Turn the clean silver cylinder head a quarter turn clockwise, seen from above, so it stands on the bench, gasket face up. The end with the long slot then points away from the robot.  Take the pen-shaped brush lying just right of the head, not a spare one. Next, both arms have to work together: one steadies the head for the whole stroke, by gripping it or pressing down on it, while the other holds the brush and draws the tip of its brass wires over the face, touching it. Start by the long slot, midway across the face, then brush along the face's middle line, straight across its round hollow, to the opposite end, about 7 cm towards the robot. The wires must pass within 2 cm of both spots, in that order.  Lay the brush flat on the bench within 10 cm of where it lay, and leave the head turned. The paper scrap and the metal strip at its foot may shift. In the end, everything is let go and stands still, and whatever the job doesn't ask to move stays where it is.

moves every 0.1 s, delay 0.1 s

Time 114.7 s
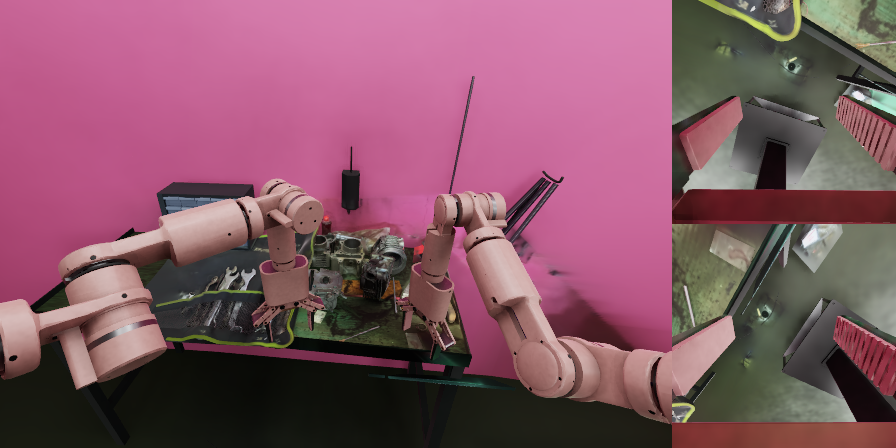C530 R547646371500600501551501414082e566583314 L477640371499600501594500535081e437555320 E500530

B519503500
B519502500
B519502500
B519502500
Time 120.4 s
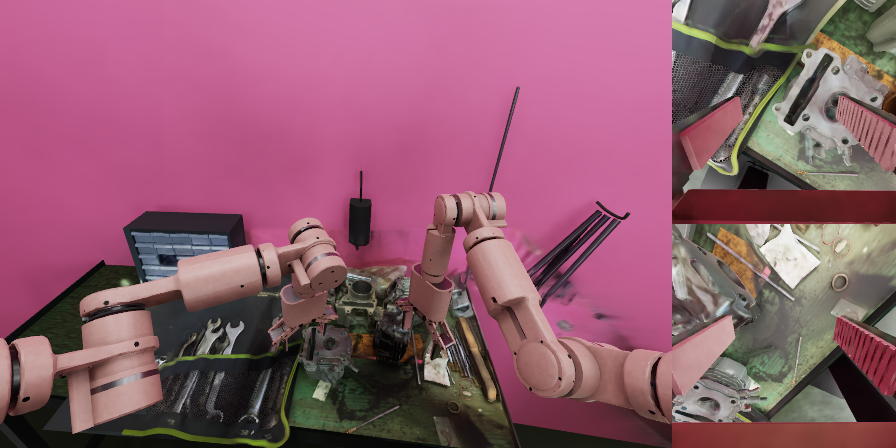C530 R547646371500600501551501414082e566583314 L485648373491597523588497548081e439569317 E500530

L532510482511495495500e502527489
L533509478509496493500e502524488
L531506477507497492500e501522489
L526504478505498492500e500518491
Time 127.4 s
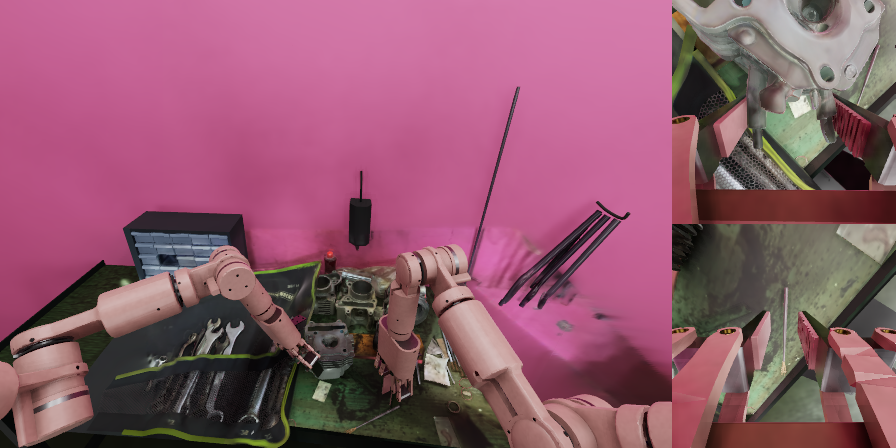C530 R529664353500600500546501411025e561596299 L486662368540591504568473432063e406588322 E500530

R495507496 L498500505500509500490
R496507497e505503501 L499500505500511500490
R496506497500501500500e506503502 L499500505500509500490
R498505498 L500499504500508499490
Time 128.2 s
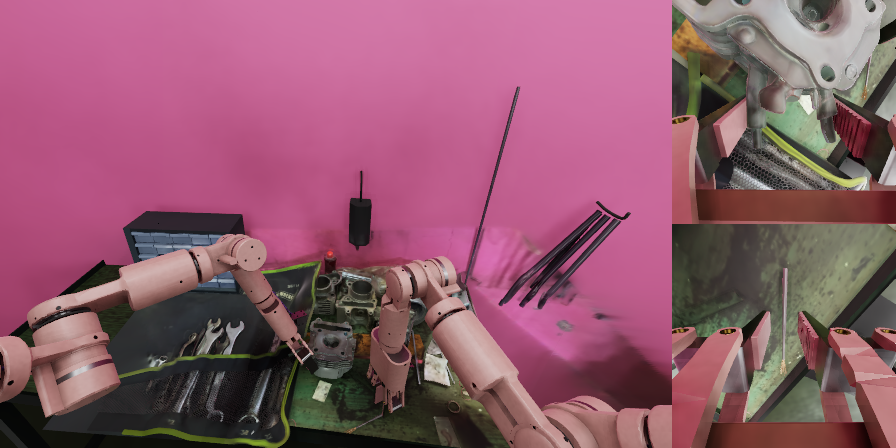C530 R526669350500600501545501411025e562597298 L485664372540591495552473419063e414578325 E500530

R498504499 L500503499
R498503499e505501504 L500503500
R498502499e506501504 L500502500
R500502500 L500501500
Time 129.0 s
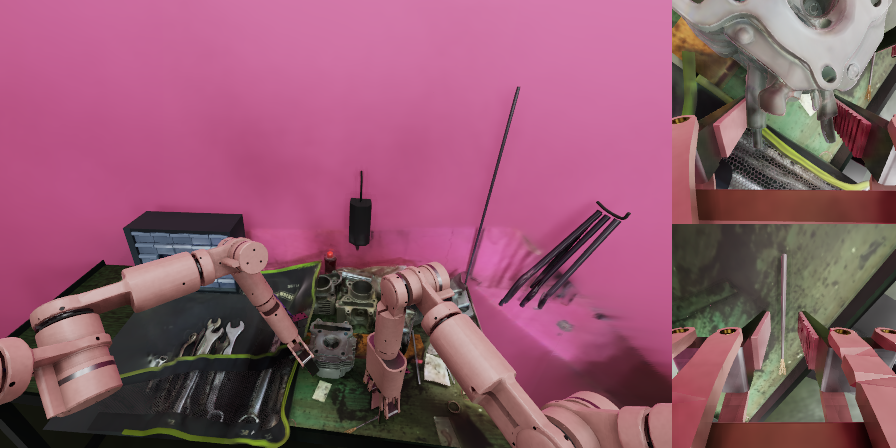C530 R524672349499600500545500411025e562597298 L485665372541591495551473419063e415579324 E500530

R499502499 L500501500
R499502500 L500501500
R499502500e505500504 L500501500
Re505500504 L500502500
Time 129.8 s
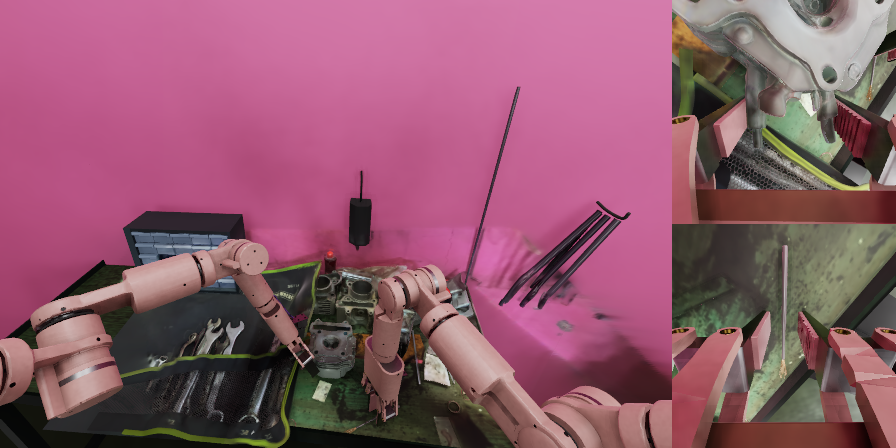C530 R523674349499600500545500410025e563597299 L485666371541591495552473419063e415579324 E500530

hold
hold
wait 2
R500500500500501500500
R500501500
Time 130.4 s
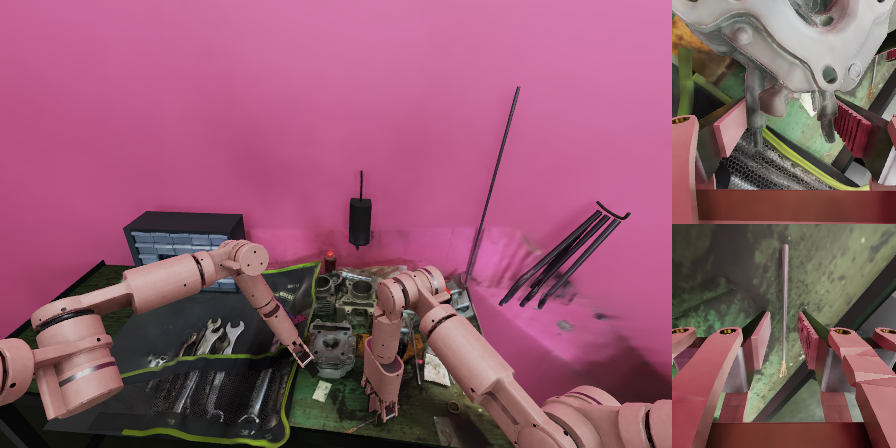C530 R523674349500600500544500410025e563597299 L485667371541591495552473419063e415579324 E500530

R500502500500502500500
R500502500
R500503500500501499500
R500503500500502499500
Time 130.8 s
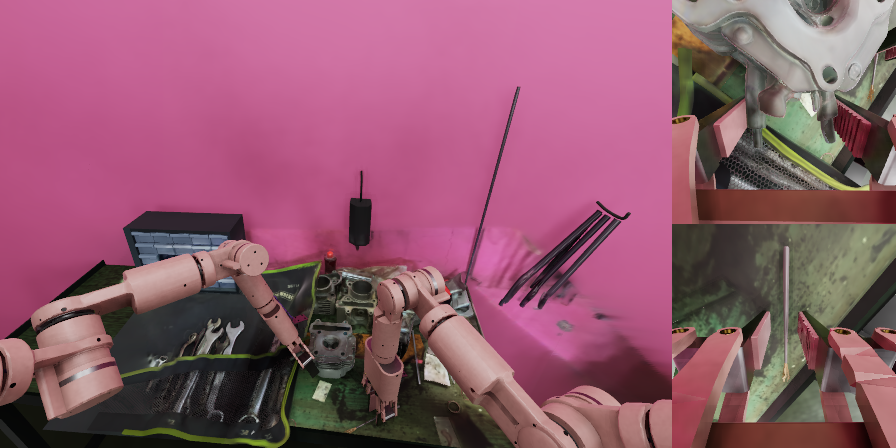C530 R523675349500600501543500410025e563597299 L485667371541591495552473419063e415579324 E500530

hold
R500502500
R500502500
R500502500e505502502
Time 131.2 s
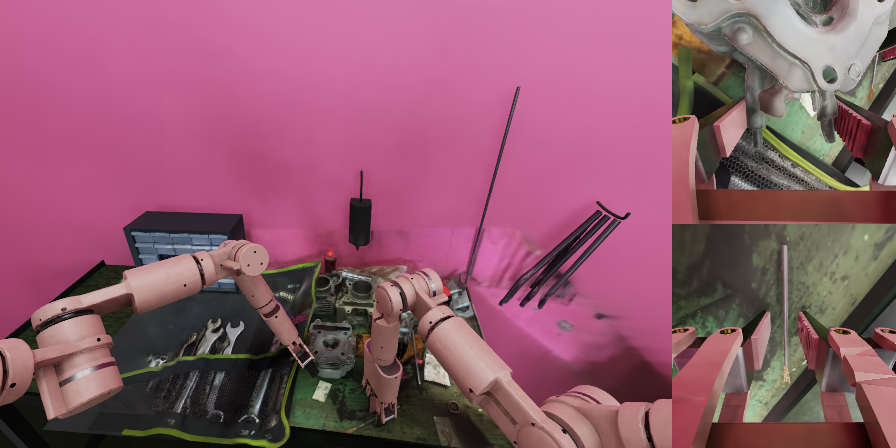C530 R523676349501600501541500409025e563597299 L485667371541591495552473419063e415579324 E500530

R500502500e506502503
R500502500
R500500500
R500500500
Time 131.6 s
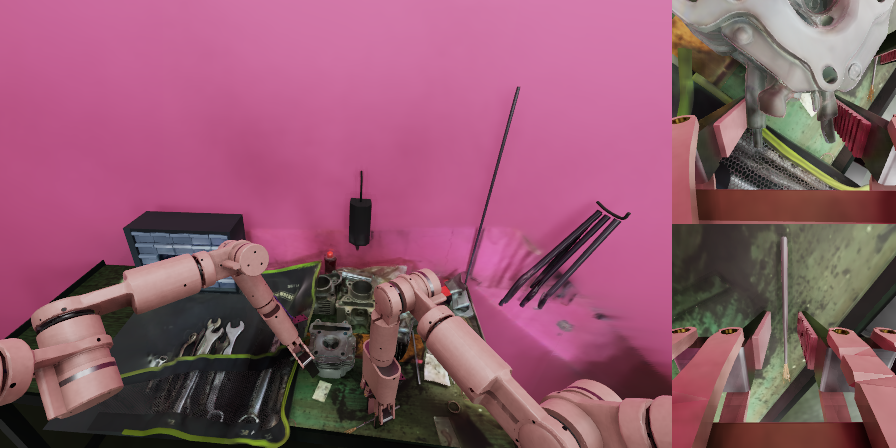C530 R522676349500600500541500409025e564597300 L485667371541591495552473419063e415579324 E500530

hold
hold
R500500500500500500475
R500500500500500500475
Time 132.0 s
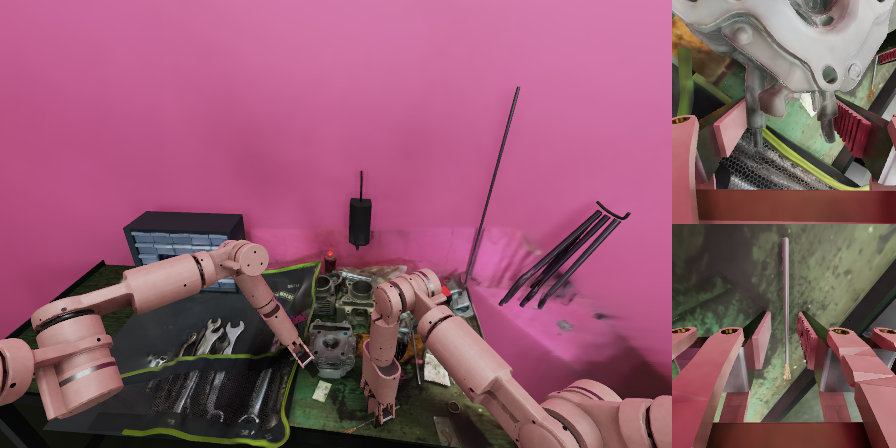C530 R522676349500600500541500409020e564597300 L485667371541591495552473419063e415579324 E500530

R500500499500500500484
hold
hold
hold
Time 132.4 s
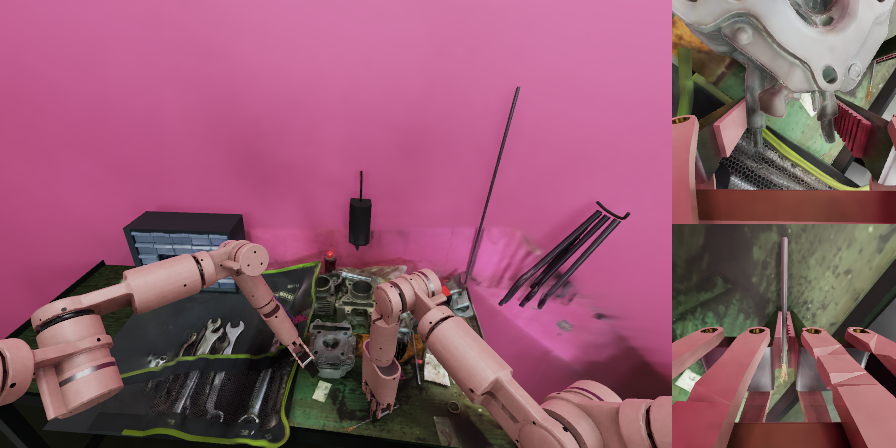C530 R522676349500600501541501409004e564597300 L485667371541591495552473419063e415579324 E500530

R500494500
R500488500
R498478504503496503497
R496471507506491506497
R495470509508490507497
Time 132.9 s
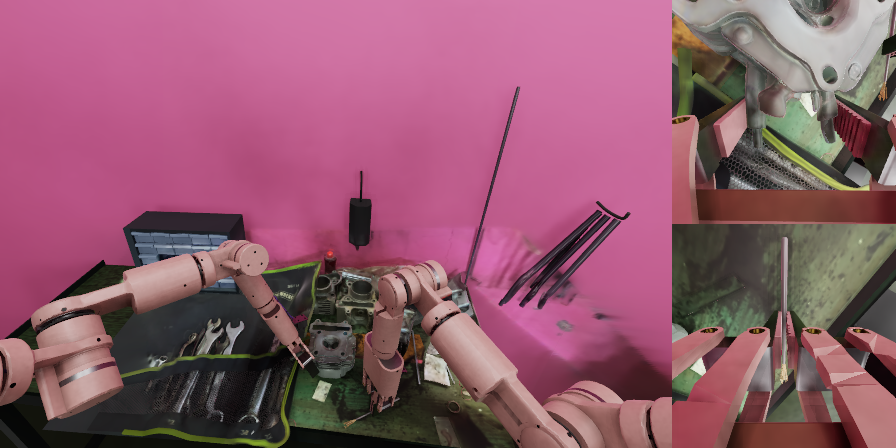C530 R522669350497600504545505411004e565598300 L485667371541591495552473419063e415579324 E500530

R495471510509491507497
R494471512509491506497
R494471513508490505497
R493471515509490505497
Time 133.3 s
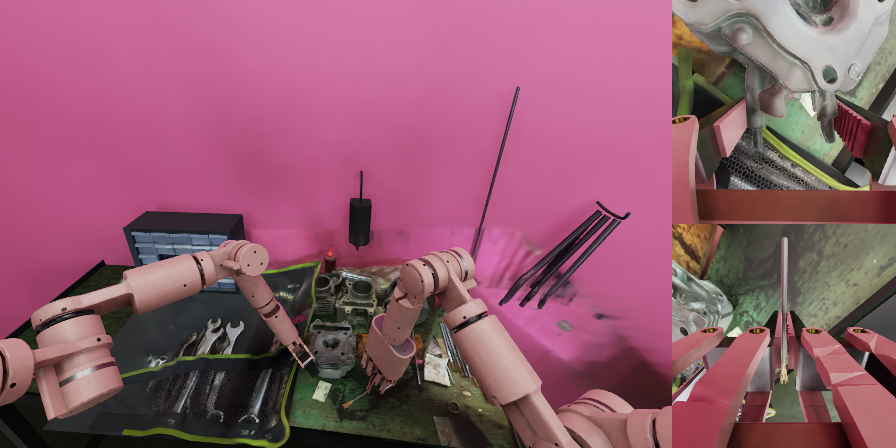C530 R519657354486598515557520420004e569602299 L485667371541591495552473419063e415579324 E500530

R492472516510491506497
R491475517509491505497
R490476519509491505497
R489477522510491505497
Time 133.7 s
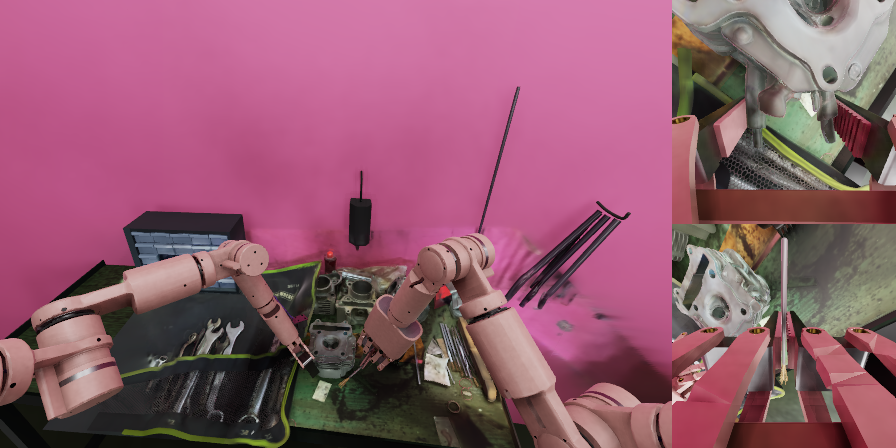C530 R515645361475594525565535433004e572602301 L485667371541591495552473419063e415579324 E500530

R489479522510491504497
R494488513506495502497
R499497504
hold
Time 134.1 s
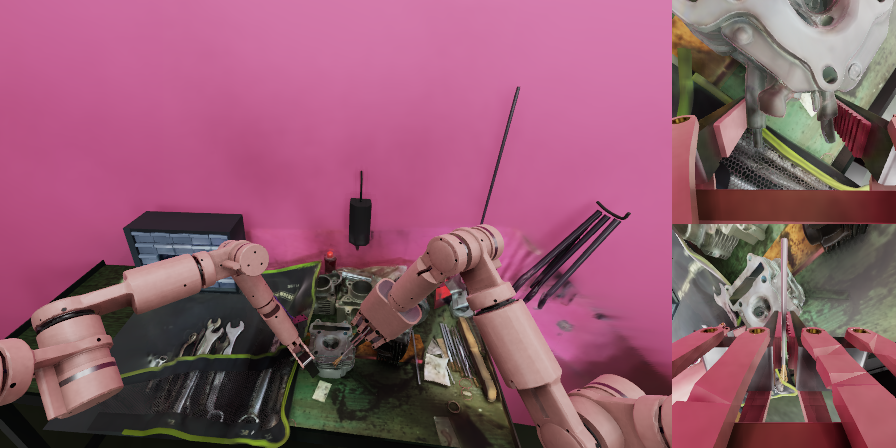C530 R512638368468589532569545444004e574601303 L485667371541591495552473419063e415579324 E500530

hold
R500501504502500500497e500500500
R499503516507499498497e502502499
R499507530513498495497e505502500
R498507540518496493497e507504499
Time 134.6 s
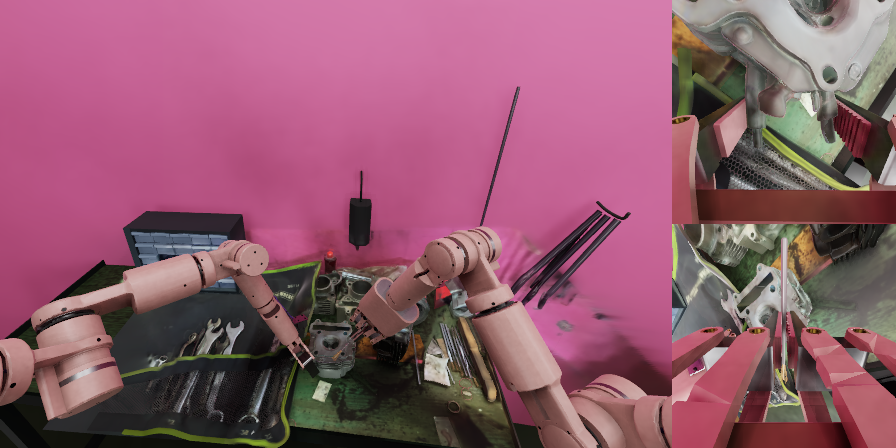C530 R511639374469587539571549449004e574602303 L485667371541591495552473419063e415579324 E500530

R497506544522493491497e509505499
R494503542524491491497e510506498
R492500536523491491497e510506498
R490499528520491492497e508504499
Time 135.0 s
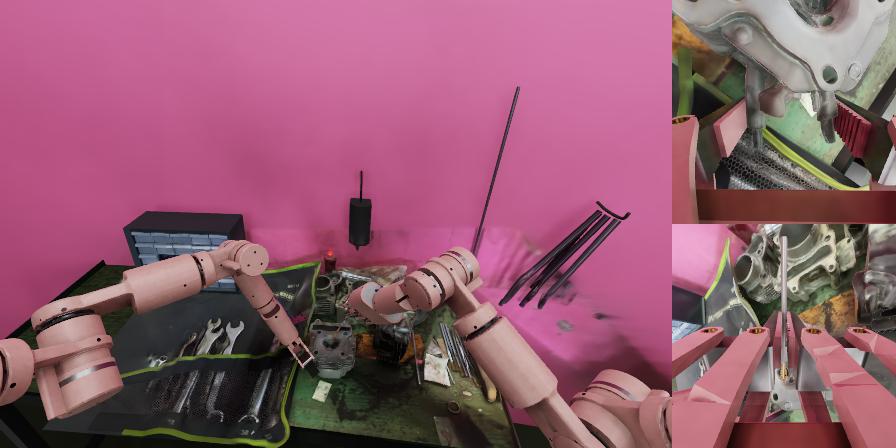C530 R508639392473572564581553475004e578604303 L485667371541591495552473419063e415579324 E500530

R490499519515491493497e507503499
R494500510509495495497e504502500
R498500503503498498497e502501500
hold
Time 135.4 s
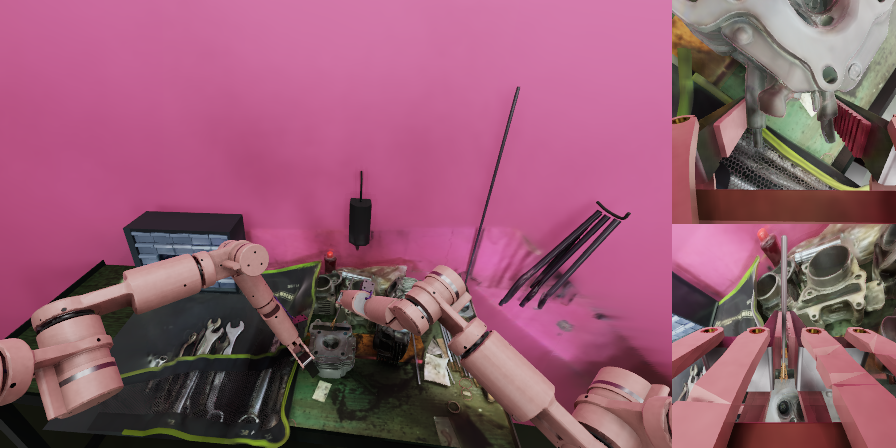C530 R505639399472561574587549493004e580605302 L485667371541591495552473419063e415579324 E500530

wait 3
R500501500
hold
R500502500
R500503500
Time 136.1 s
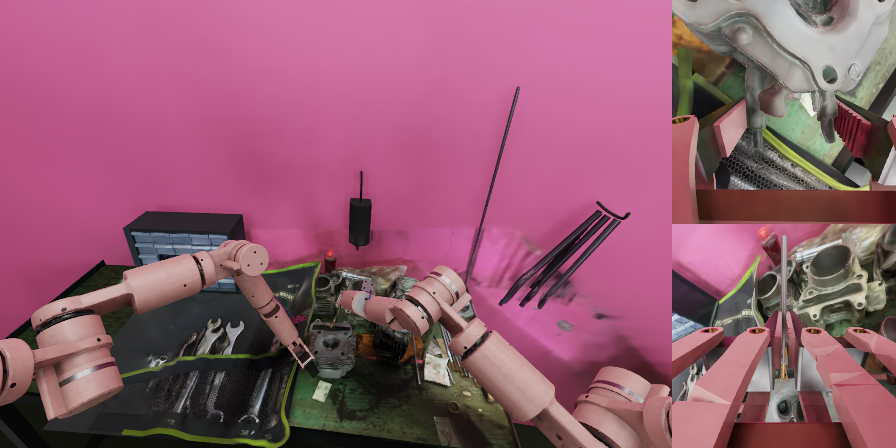C530 R505639399472561574587548493004e580605302 L485667371541591495552473419063e415579324 E500530

R500502500
R500502500
R500503500
R500503500
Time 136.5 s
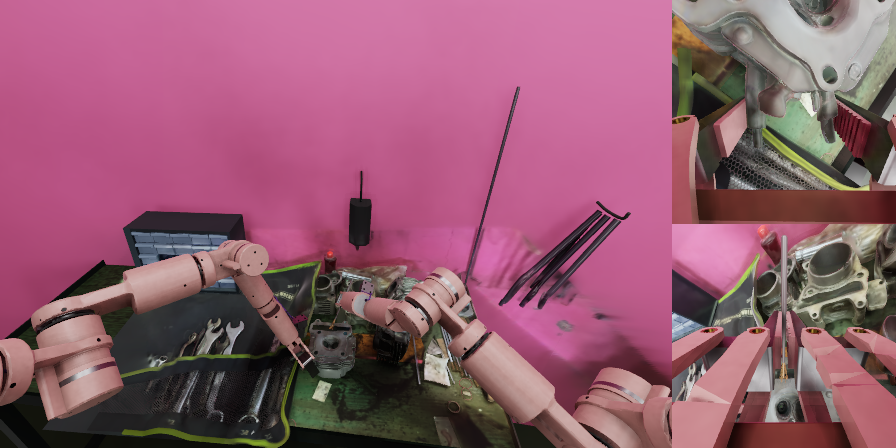C530 R505640399472561574587548493004e581606302 L485667371541591495552473419063e415579324 E500530

R500502500
R500502500
R500502500
R500503500
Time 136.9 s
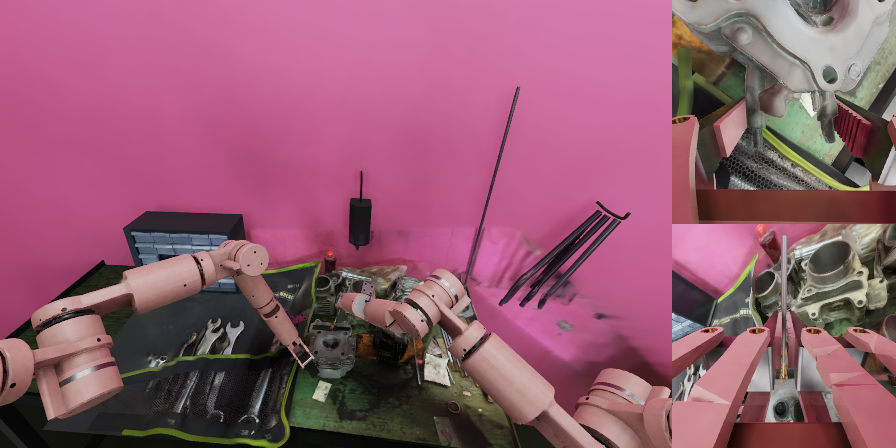C530 R505641400472561574587548493004e581606302 L485667371541591495552473419063e415579324 E500530

R500503500
R500503500
R500500500
R500500500
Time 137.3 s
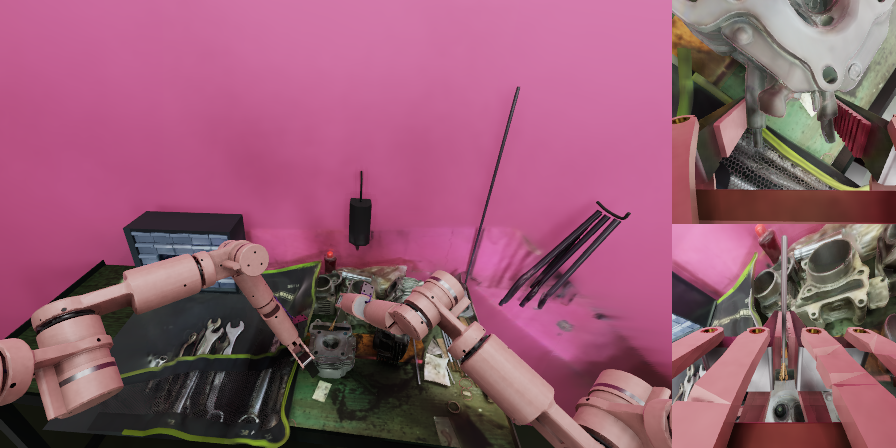C530 R505642400472561574587549493004e581606302 L485667371541591495552473419063e415579324 E500530

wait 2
R500501494
R499501488
R499500487
R499501488
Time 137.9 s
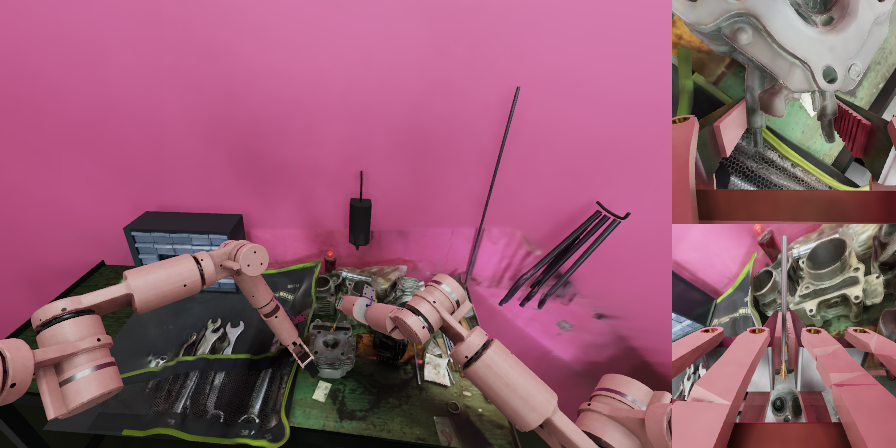C530 R505642397472561575587549493004e581607300 L485667371541591495552473419063e415579324 E500530

R499501493
R499501492
R500501490
R499500491
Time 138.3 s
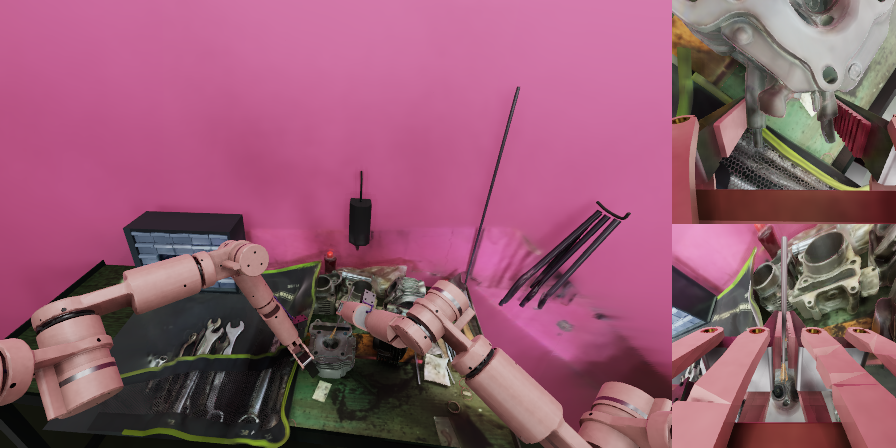C530 R505642393472560575587549493004e582609298 L485667371541591495552473419063e415579324 E500530

R499501492
R499501492
R499500493
R500501494
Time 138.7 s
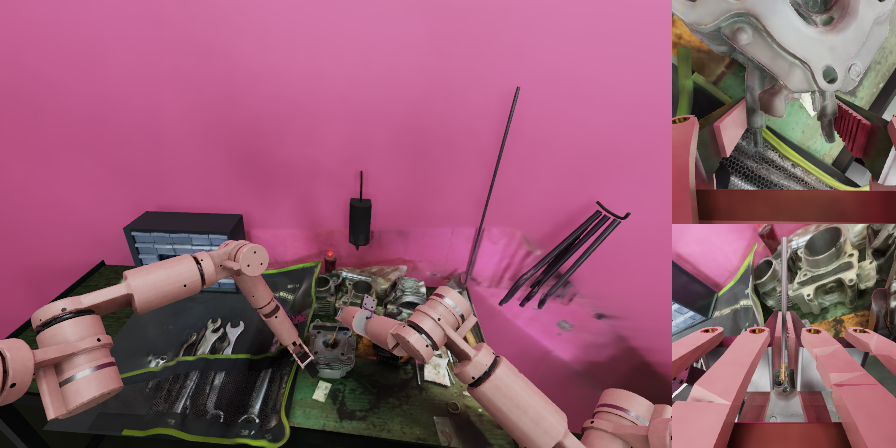C530 R505642390472560575587549493004e582610297 L485667371541591495552473419063e415579324 E500530

R500501494
R499501494
R499500495
R500500496
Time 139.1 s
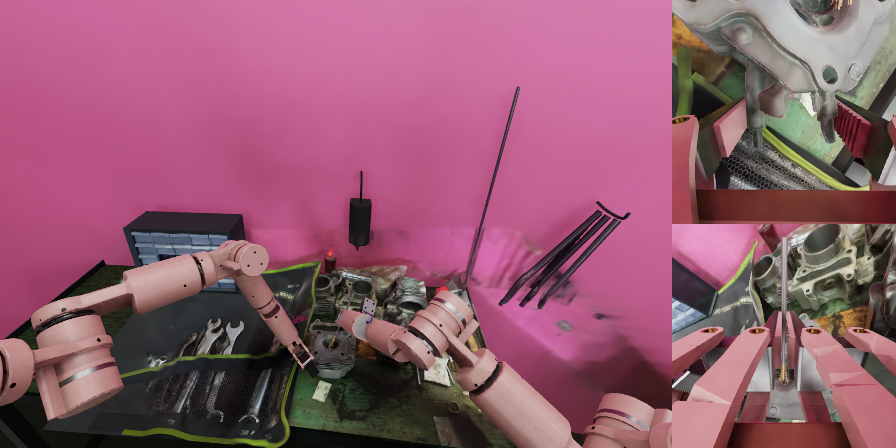C530 R505642388472560575587549493004e582611295 L485667371541591495552473419063e415579324 E500530

R500501496
R500501496
R500500497
R499501497
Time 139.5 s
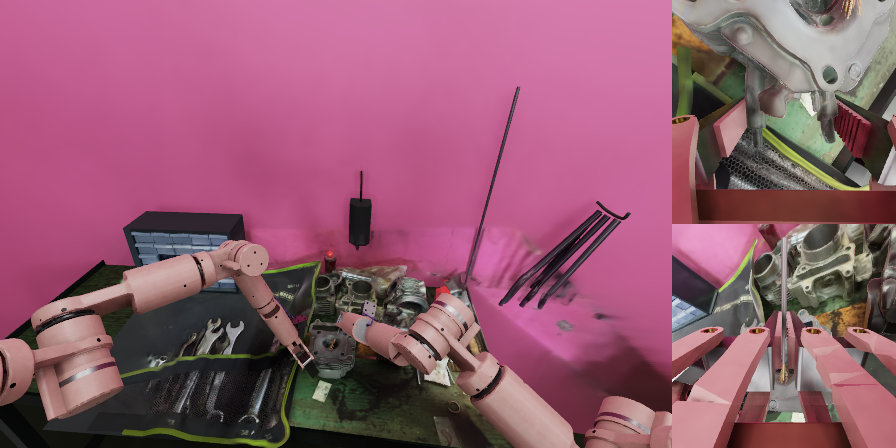C530 R505642386472561575587549493004e582612295 L485667371541591495552473419063e415579324 E500530

R499501497
R500500497
R500500498
R500501498
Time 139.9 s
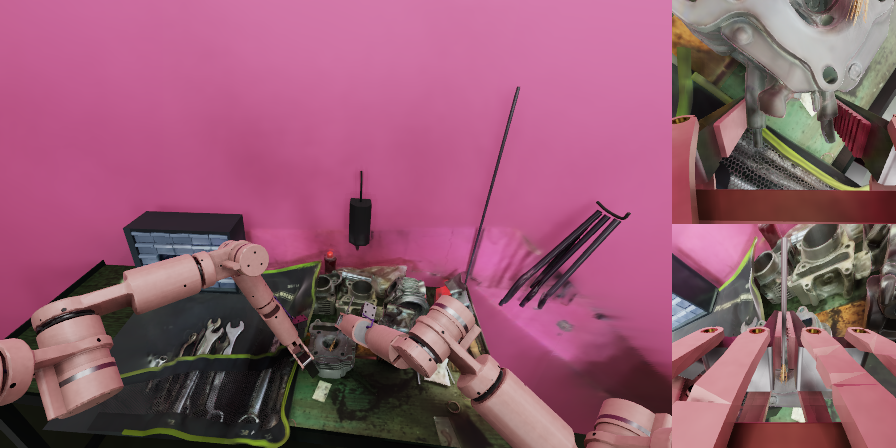C530 R505642385472561575587549493004e582612294 L485667371541591495552473419063e415579324 E500530

R500501497
R499500497
R500500497
R500500497
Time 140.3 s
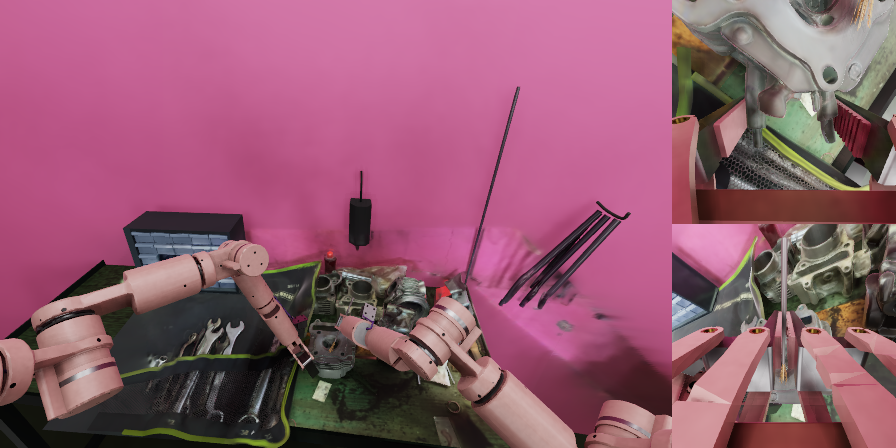C530 R505642384472561575587549493004e582612293 L485667371541591495552473419063e415579324 E500530

R499501497
R500501498
R500500498
hold
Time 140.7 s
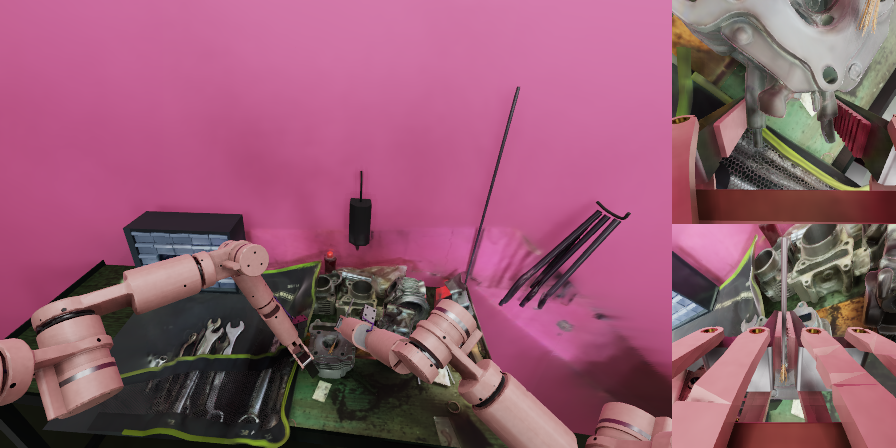C530 R504642383472561575587549493004e582613293 L485667371541591495552473419063e415579324 E500530

hold
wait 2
R502497496496501502497
R504493491493502505497
R505491490492502506497
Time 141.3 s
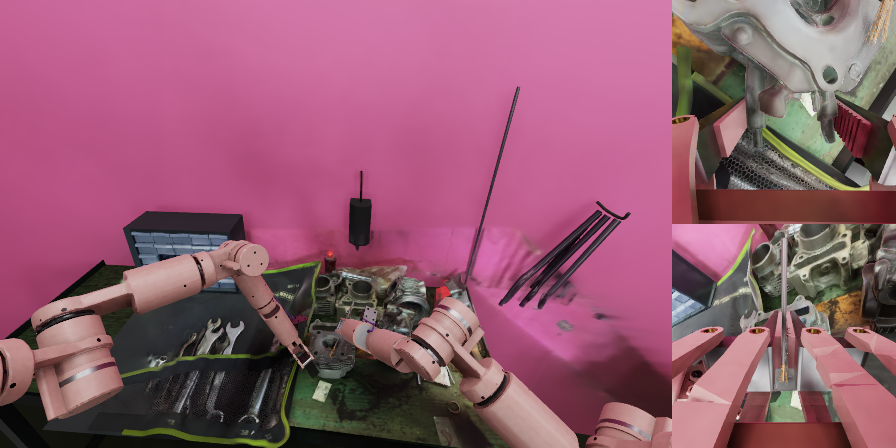C530 R505642381471563572586550490004e582613293 L485667371541591495552473419063e415579324 E500530

R504493494494501504497
R505495494494502504497
R506496490492503504497
R507496490492502504497
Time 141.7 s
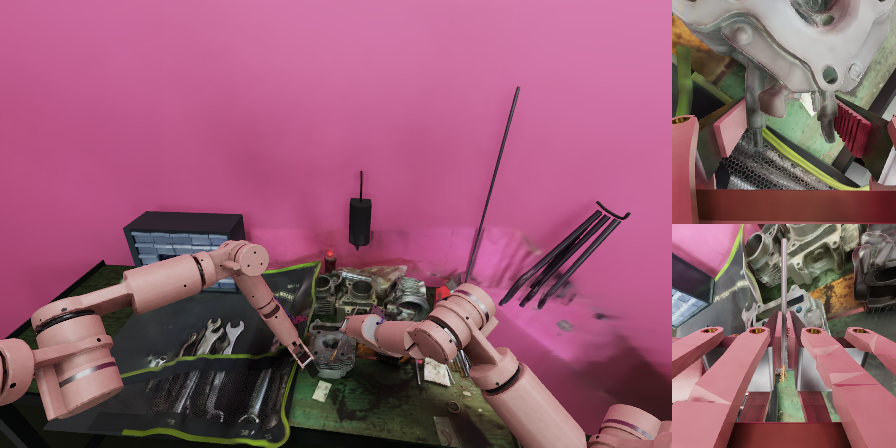C530 R507640377469569565583554482004e582612294 L485667371541591495552473419063e415579324 E500530

R506496491493502504497
R506498492493503504497
R507500490492503504497
R508500490492503503497
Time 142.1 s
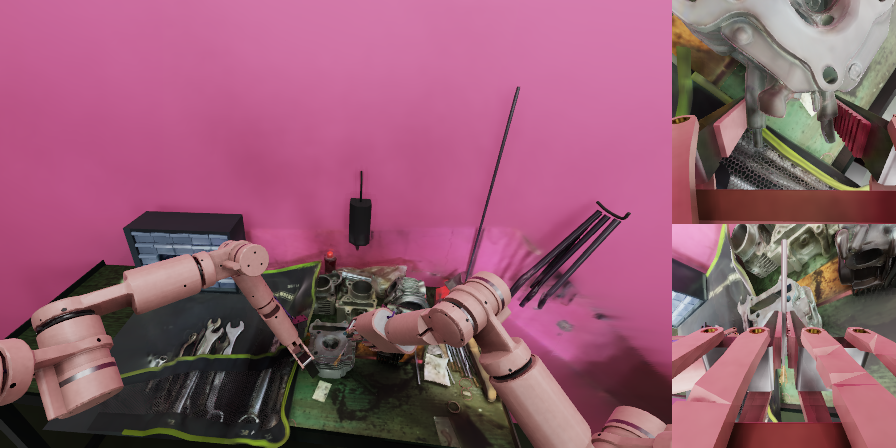C530 R510639372467575558579555473004e582612294 L485667371541591495552473419063e415579324 E500530

R508500491493503503497
R508501491493504503497
R508503490492504502497
R508503490491504502497
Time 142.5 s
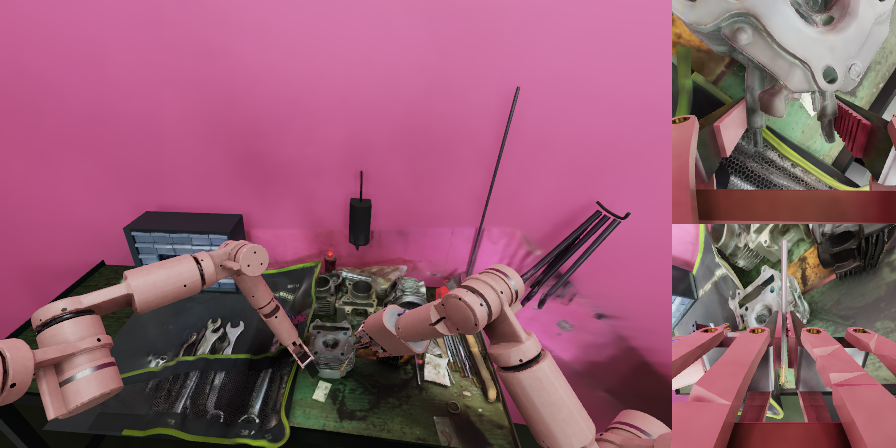C530 R514641368467580550576554463004e582612295 L485667371541591495552472419063e415579324 E500530

R507502491492503502497
R507503492493503501497
R508506492492505501497
R508506492492505501497
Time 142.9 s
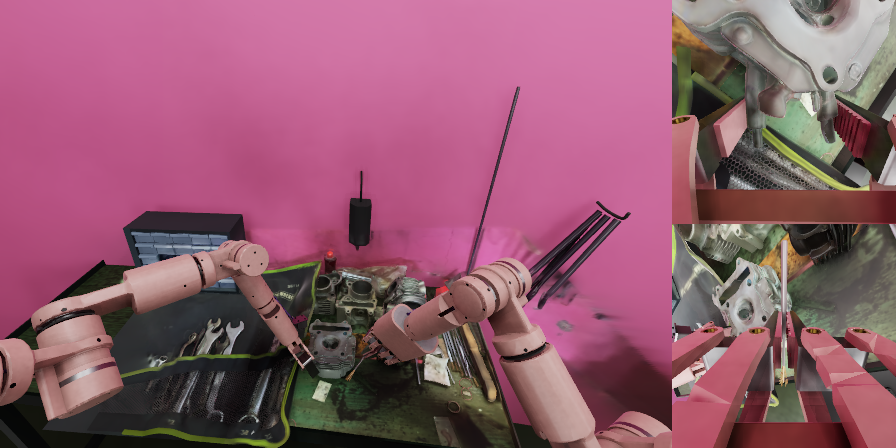C530 R518643364468585542573550453004e581611295 L485667371541591495552472419063e415579324 E500530

R507506491493504501497
R507507492493504500497
R507508492492505499497
R507508493492505500497
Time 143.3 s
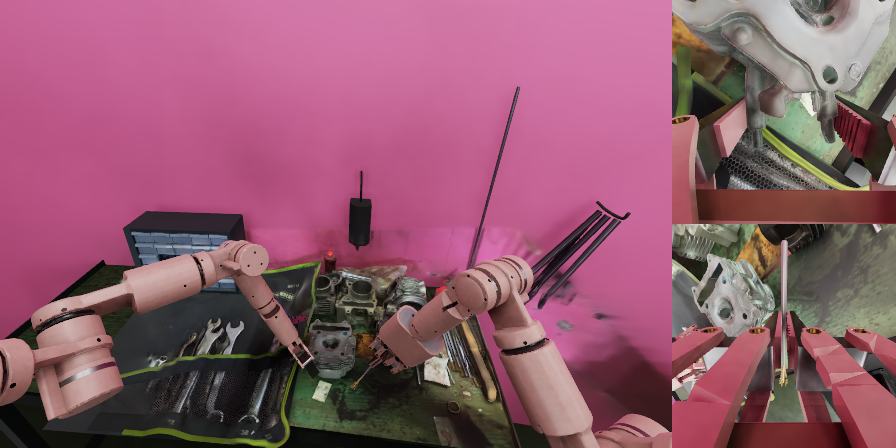C530 R521646360471590533569544443004e580611295 L485667371541591495552472419063e415579324 E500530

R507508493493505500497
R505506495496504500497
R503506497496503499497
R505510495494505498497
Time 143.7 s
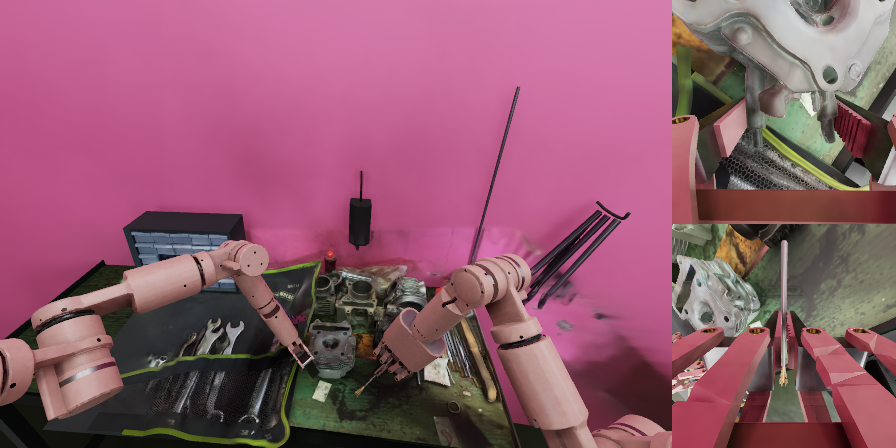C530 R523650357473593527566538435004e579610296 L485667371541591495552472419063e415579324 E500530

R505510495493505498497
R505510494493505498497
R504506497496504499497
R503508498496503499497
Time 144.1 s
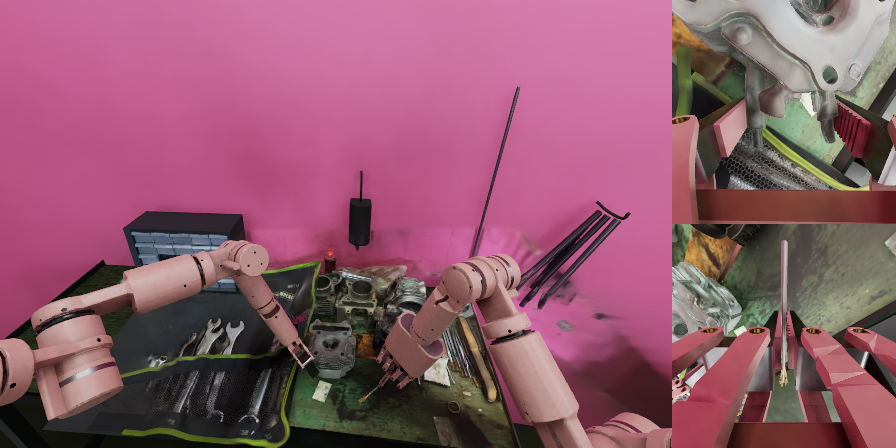C530 R526654355477595520562530427004e577609296 L485667371541591495552472419063e415579324 E500530

R504511497495505497497
R504512496495506497497
R503512496494505497497
R502507498496503498497
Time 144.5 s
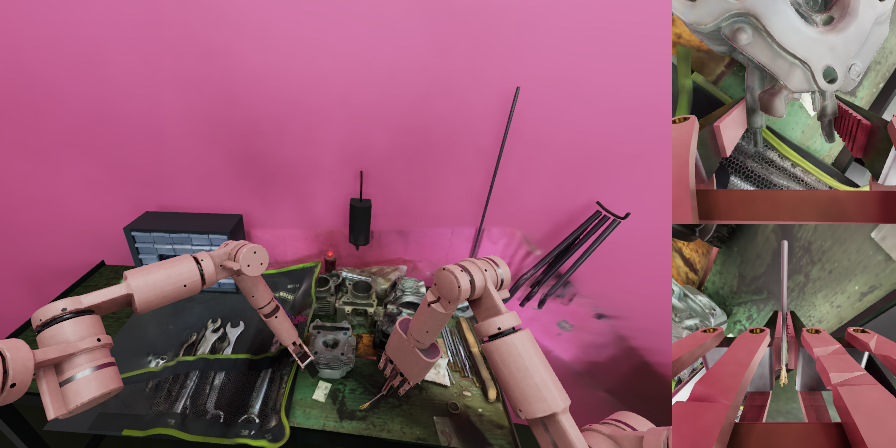C530 R528659353483598514558521421004e576608297 L485667371541591495552472419063e415579324 E500530

R501507499497504498497
R502512499496506496497
R502513498496506496497
R502512498496505496497
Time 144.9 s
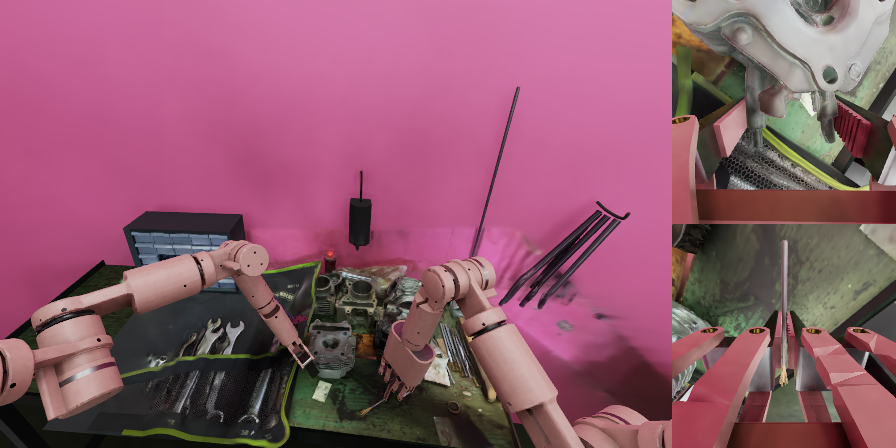C530 R529664353488599509553514417004e573606298 L485667371541591495552472419063e415579324 E500530

R502509499496504497497
R501509500497504497497
R501512501497506496497
R500513500497506495497
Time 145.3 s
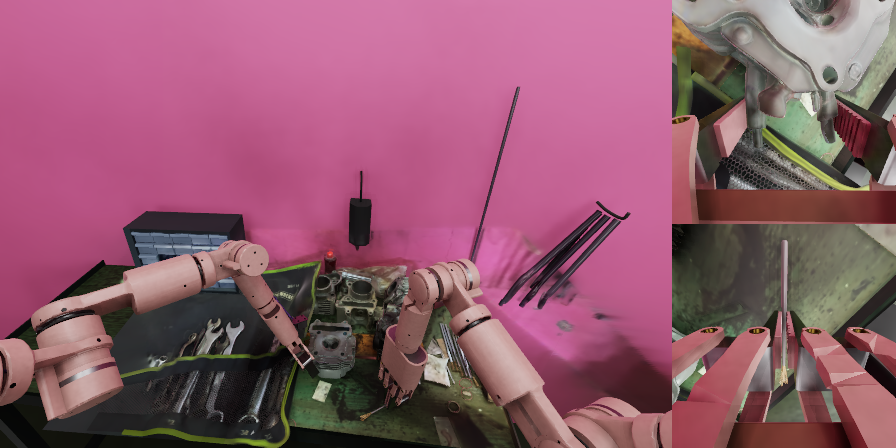C530 R530669352494600504548506412004e571603299 L485667371541591495552472419063e415579324 E500530

R500513500497505495497 Le503503497
R500509500498504496497 Le503503497
R500509500
R500511500
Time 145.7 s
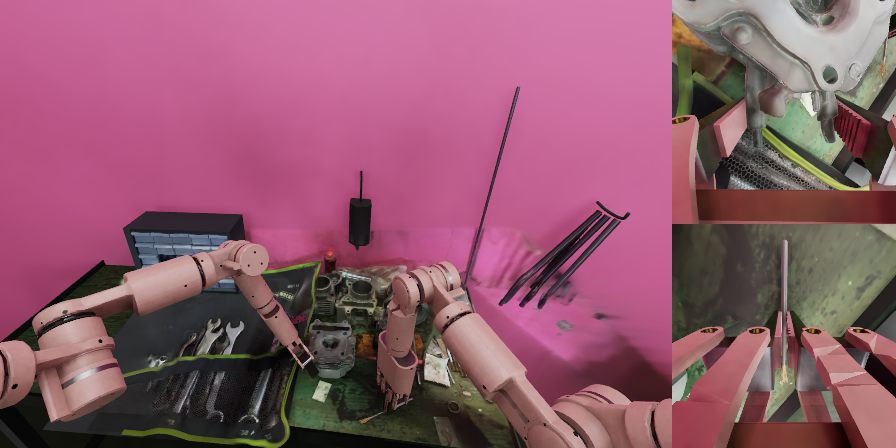C530 R530674352501600501542501409004e568600301 L485667371541591495552472419063e416580324 E500530

R500507500500500500522 L500500500500500500518
R500502500500500500522 L500499500500500500518
R500500500500501500518 L500499500500500500517
L500500500500500500505
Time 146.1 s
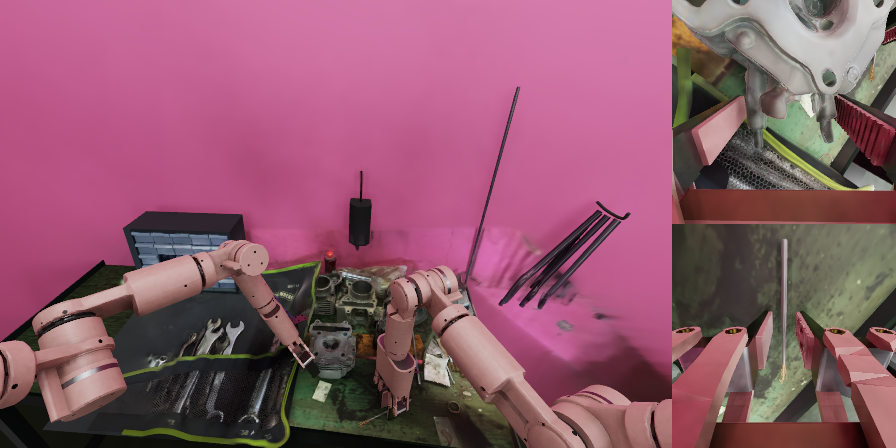C530 R530676353501600501542501409023e568600301 L486667371541591495552472419078e416580324 E500530

hold
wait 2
R500490500 L496491501
R500480500 L492482501
R499469501 L486472503
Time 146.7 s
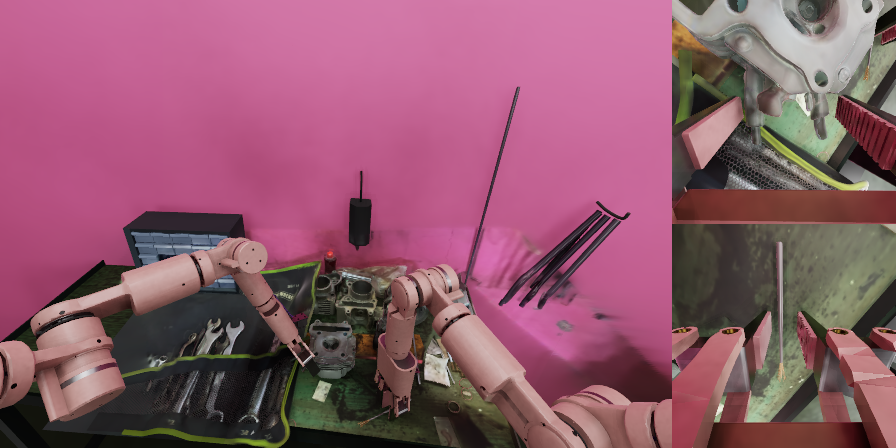C530 R530674352501600501542500409024e568599301 L485664371541591495552472419080e414580324 E500530

R499461501 L483465503
R499461502 L483465503
R500464502 L485467503
R500479501 L492482503
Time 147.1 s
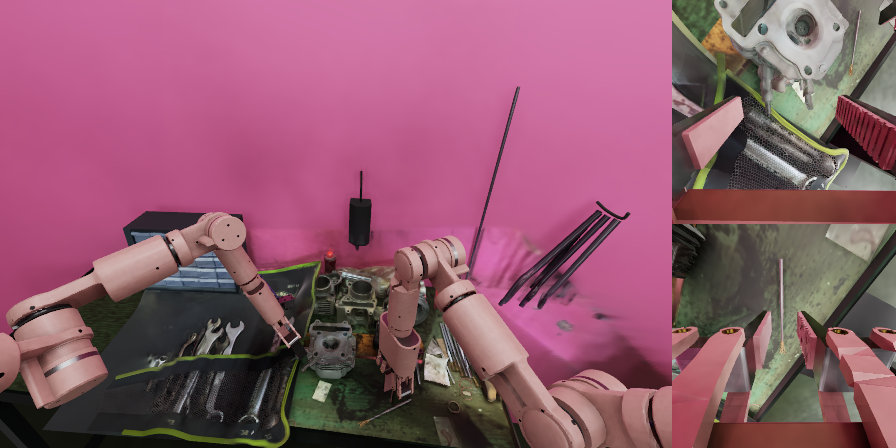C530 R530659352501600501541500409024e566596303 L478650372541591495552472419080e406578326 E500530

R499494501 L498496502
hold
hold
hold
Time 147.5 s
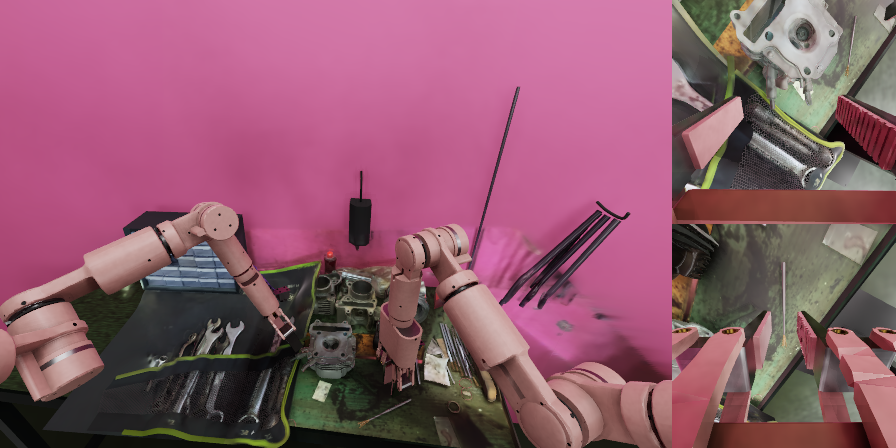C530 R530655353501600501541501409024e566594304 L477647373541591495552473419080e404577327 E500530

hold
hold
hold
hold
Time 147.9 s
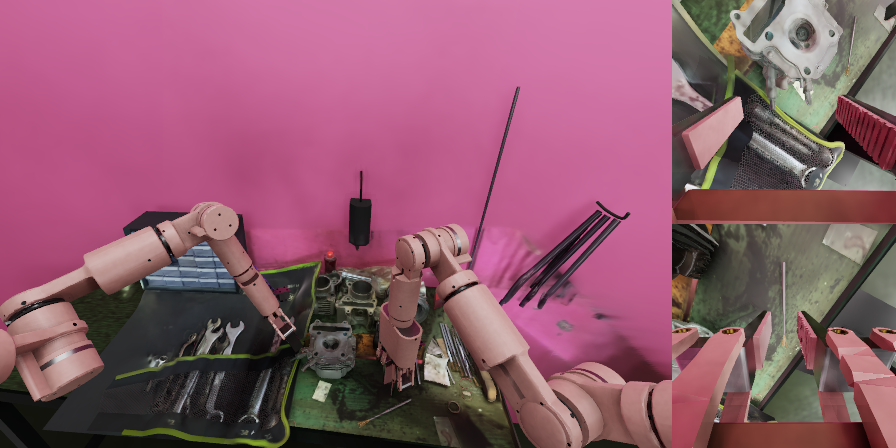C530 R530655353501600501541501409024e566594304 L477647373541591495552473419080e404577327 E500530

hold
hold
hold
hold
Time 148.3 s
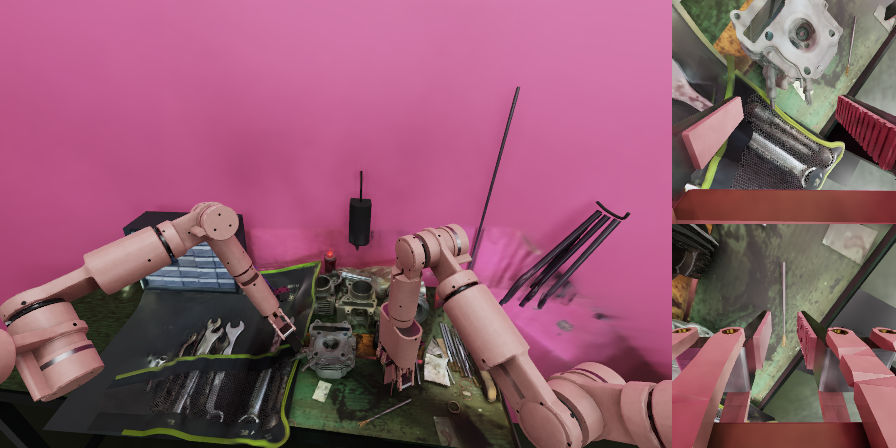C530 R530655353501600501541501409024e566594304 L477647373541591495552473419080e404577327 E500530

hold
hold
hold
hold
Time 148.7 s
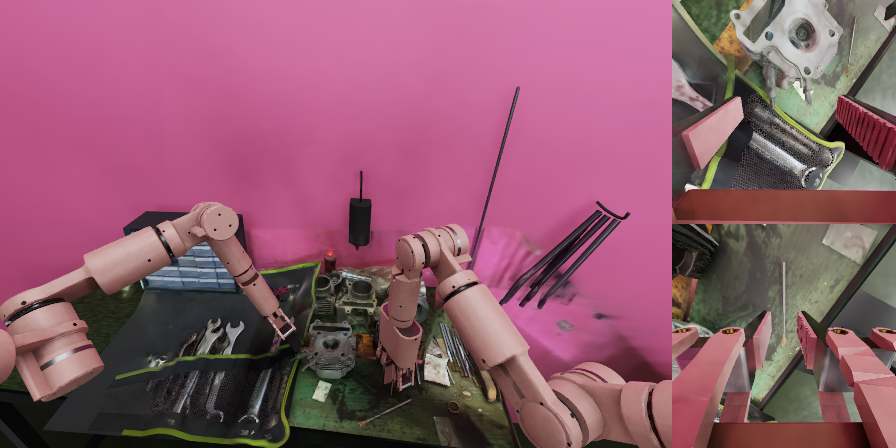C530 R530655353501600501541501409024e566594304 L477647373541591495552473419080e404577327 E500530

done
